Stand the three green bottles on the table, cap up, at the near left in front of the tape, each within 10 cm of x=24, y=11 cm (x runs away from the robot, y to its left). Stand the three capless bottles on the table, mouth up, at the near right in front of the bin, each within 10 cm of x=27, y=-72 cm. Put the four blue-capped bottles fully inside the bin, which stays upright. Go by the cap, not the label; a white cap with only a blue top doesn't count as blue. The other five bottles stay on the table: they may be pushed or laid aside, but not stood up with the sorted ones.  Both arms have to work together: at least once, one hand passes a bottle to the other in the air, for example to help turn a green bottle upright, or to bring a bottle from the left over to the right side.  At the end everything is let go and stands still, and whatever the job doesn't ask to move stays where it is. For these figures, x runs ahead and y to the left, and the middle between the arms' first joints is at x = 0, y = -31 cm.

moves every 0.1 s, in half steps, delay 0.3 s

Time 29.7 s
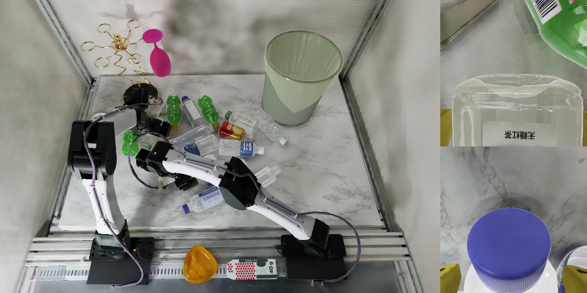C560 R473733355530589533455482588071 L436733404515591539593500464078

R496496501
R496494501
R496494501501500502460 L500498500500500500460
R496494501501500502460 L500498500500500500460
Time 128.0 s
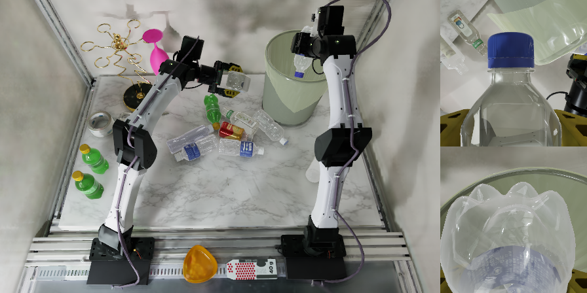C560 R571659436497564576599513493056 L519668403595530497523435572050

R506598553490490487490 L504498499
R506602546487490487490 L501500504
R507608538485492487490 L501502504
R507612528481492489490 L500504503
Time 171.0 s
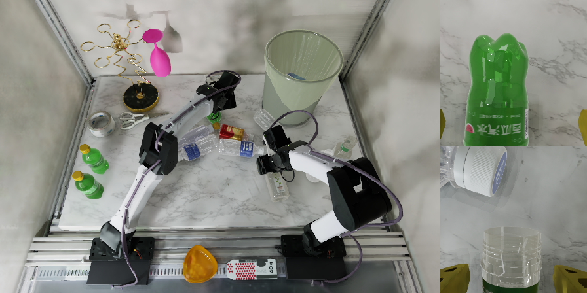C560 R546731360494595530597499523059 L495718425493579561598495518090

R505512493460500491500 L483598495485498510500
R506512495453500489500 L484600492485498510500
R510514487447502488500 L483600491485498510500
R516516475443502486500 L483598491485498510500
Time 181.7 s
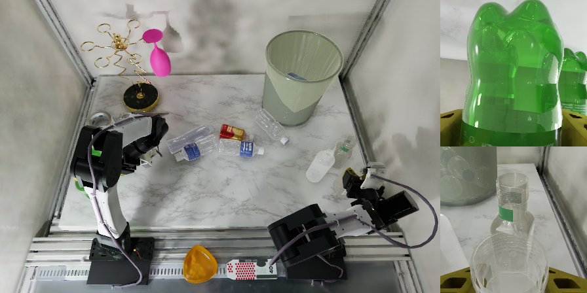C560 R608702343505531595600499495034 L406717358423563490518506402058

R490502503508492497490 L485514481481504512490
R490500503509492498490 L485510481481504512490
R490500503509492498490 L485510481481504512490
R491500502508492497490 L486508483483504511490
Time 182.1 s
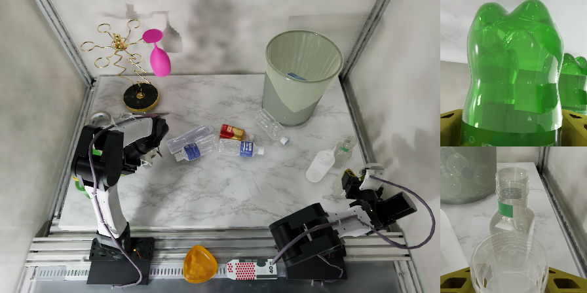C560 R609703343505531595600499495034 L406719358423563490518507402058

R494498502505494496490 L486508483483504511490
R498494501505496496490 L486506483485504510490
L489500486488504507490
L494498489491502505490
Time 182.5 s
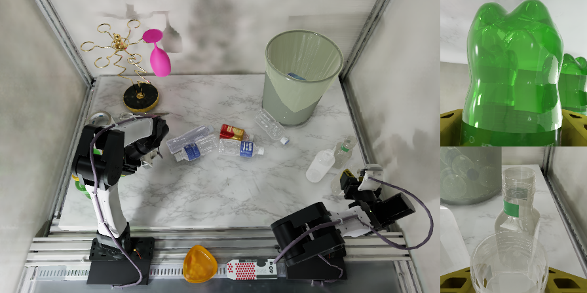C560 R607704344502529596600500498034 L406720358422562489518505402058

L498498491492500503490
R502504499 L498498491494500502490
R502504499 L499498493
L502498496
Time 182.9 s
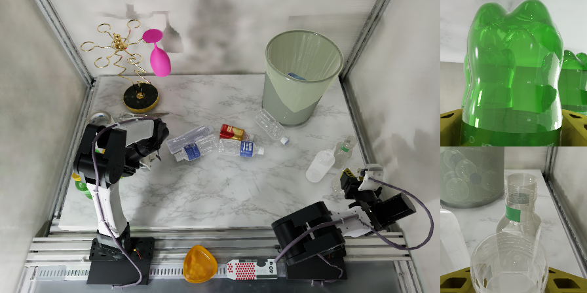C560 R607703344501526596600499500034 L404720357420559489516503401058

L502498496
hold
hold
hold
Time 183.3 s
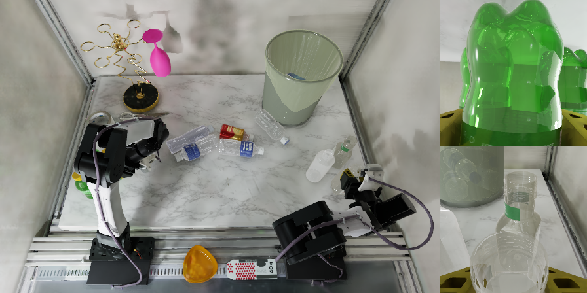C560 R607703344501527596600499499034 L404720356419558488515500401058

hold
R500502500498502501534 L503500500500500497535
R500502500498502501534 L503500500500500497535
R500502500498502501529 L503500500500500497530
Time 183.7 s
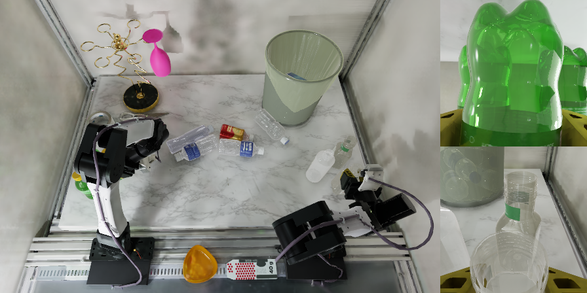C560 R607703344501527596600498500034 L404720356419557487515500401058

hold
hold
hold
hold
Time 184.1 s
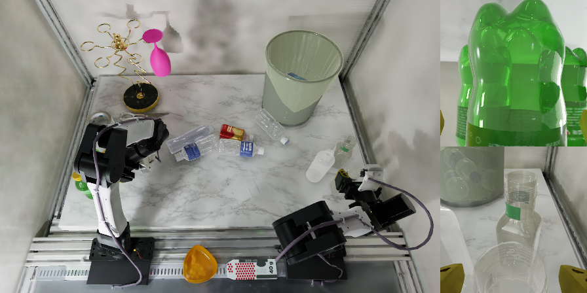C560 R607704344501527596600499500066 L404720356419558487515500401092

hold
hold
R501498494
R501494489
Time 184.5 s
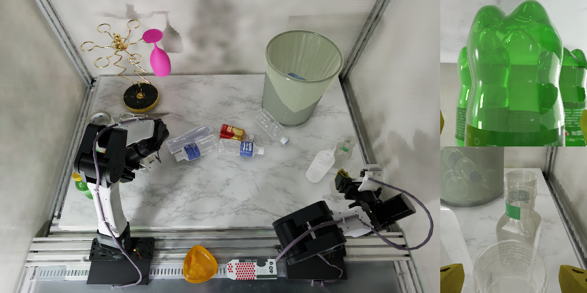C560 R607704344501527596600499499066 L404720356420558487516499401092

R499492486
R498484481
R496476482503494495500 L518492504
R495466484505492493500 L536484507
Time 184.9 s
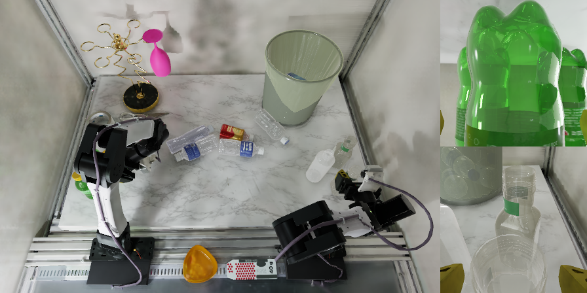C560 R607705343502528596600501498066 L404720356420558487515499401092

R493464485507490492500 L557476511
R492468486506490495500 L574470516
R489472486508490497500 L563456509504494499500
R489474486506492498500 L545444495505488496500
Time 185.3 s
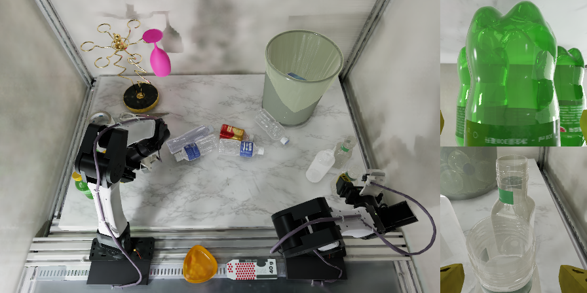C560 R608705339504531595600501495066 L406719356420559487515499401092

R489472486507492499500 L521426491513482490500
R489468486509492498500 L509412493522478483500
R490468490510492497500 L505424493522482486500
R489466489510492497500 L497424490526480485500
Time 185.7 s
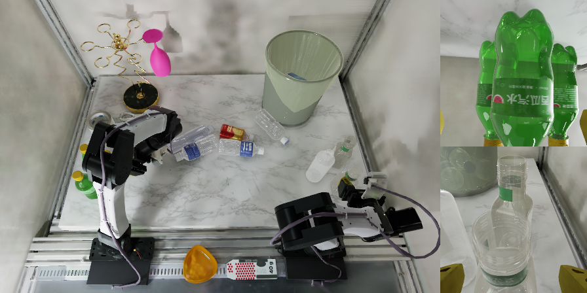C560 R609704337504531595600499496066 L416713359422561491514503401092

R487462487512494499500 L485430484526478485500
R490452485510494497500 L476432479529474482500
R488446484512494496500 L471428479534470478500
R480438485506492495500 L473432478537470479500
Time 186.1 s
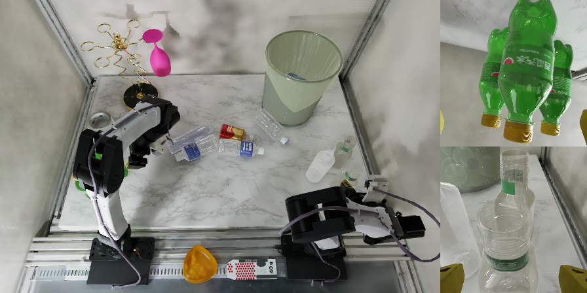C560 R608705334502533594600501497066 L418702360429570495522515404092

R475430487502490493500 L472440481538470478500
R467420493496488488500 L475448481540470476500
R460418498489486486500 L476454486543468477500
R455420505483484485500 L477460490543468477500
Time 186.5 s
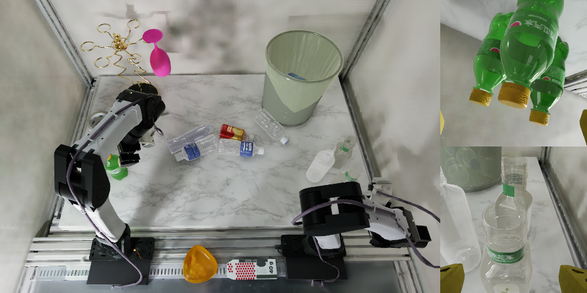C560 R608700330502533594600497499066 L413692357437578499536528411092

R450422511482484486500 L479466493544468475500
R448432518481484489500 L479470496547468476500
R448438521482486494500 L481470502550468476500
R449442522482488494500 L482470509553468476500
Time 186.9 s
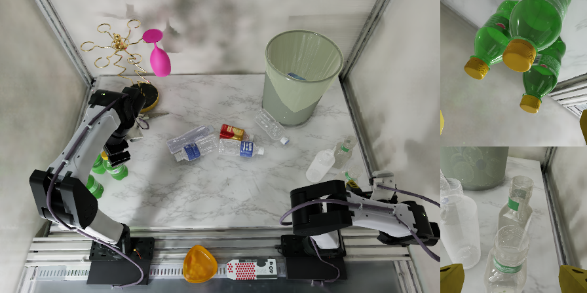C560 R606690330501539592598484506066 L408684352445584505551538423092

R453442521481490492500 L482470516554468475500
R456442522480492488500 L484470518556468474500
R463442524482494484500 L484468522559470474500
R466442524482496481500 L484466525559470474500
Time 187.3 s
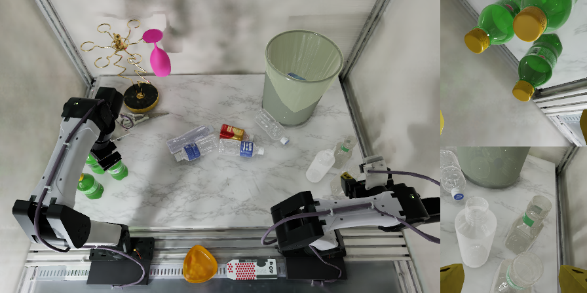C560 R599682333495549587595475519066 L404678346452587512565544438092

R471442525484498480500 L483464526560470476500
R476442524487500477500 L482462529560470476500
R483444524487502477500 L482458532561470477500
R486446524491504476500 L480454533563470476500
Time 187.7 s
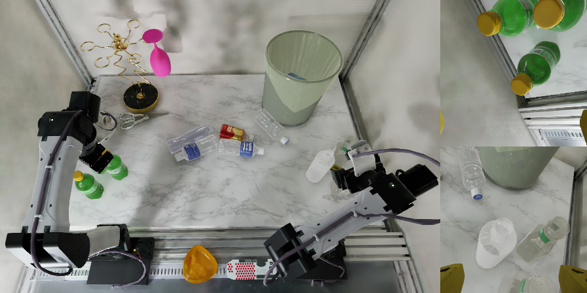C560 R589675338490558581590470532066 L400674342459589522578546458092

R490444526493506475500 L480452536564472478500
R495450527494508477500 L480452536562472479500
R498454527496508478500 L480450539562476482500
R510462520500512484500 L486456547550484486500
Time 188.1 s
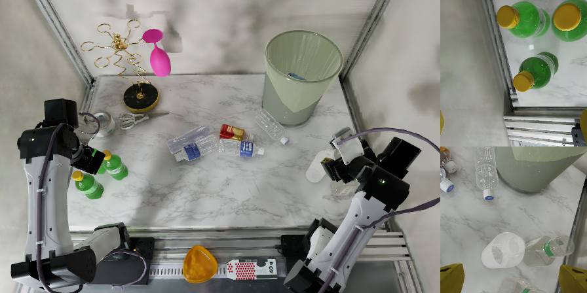C560 R582670341489565575584465542066 L397671339463587532586545477092

R517466515506514488500 L491464550539490492500
R520468510508512491500 L494468553532496498500
R516466510509508493500 L492470552528496501500
R509466511512504493500 L491470550527498502500
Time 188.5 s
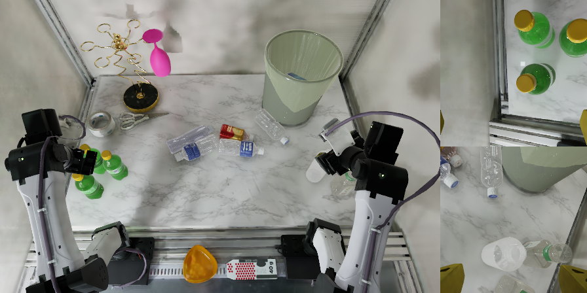C560 R578667343493571570579461547066 L394668336466584542592539498092

R507466512512502496500 L490470549527496502500
R505472509510500497500 L489472544524498501500
R503478508508500497500 L490476539520498502500
R501488504 L492480532517500502500
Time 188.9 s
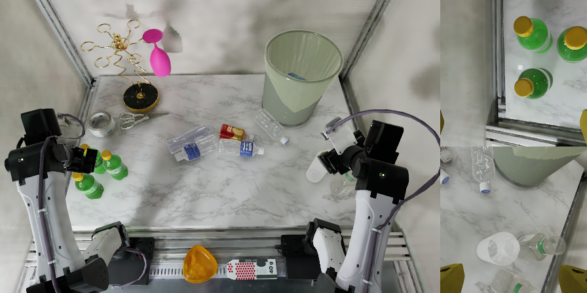C560 R580666344498571570580460544066 L395667337466583545593538500092

R500496503 L491484525512500503500
L494490518507500502500
L495494509
L497498502
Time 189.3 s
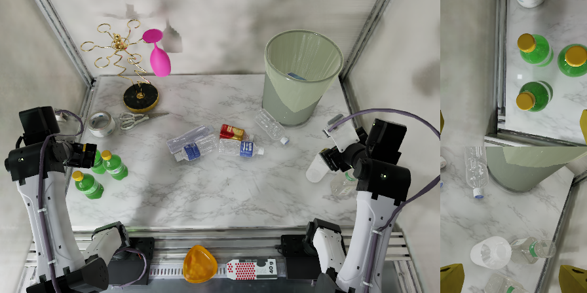C560 R580662344499568573580457542066 L394665341466580550593537503092

hold
L499498498
L499498496
L499498496
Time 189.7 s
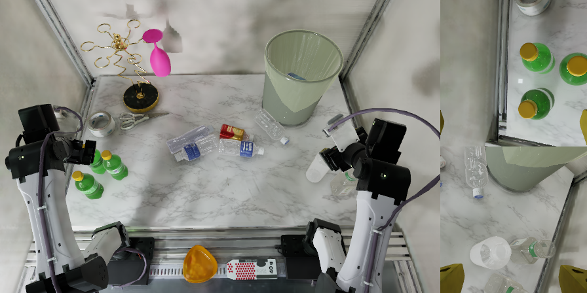C560 R580663345499568573580457542066 L394664343466578552593538504092

hold
hold
hold
hold
